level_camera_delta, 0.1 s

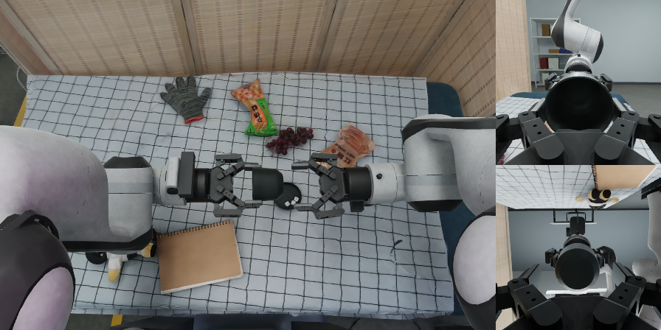R 105 674 225, -100 9 -1, 1 1 -100, 85. L 21 662 224, 100 1 1, 1 -1 -100, 72. Camera 874, 0 93 38, 100 0 0

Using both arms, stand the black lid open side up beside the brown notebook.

R522513510499499465500 L504519478491501537460
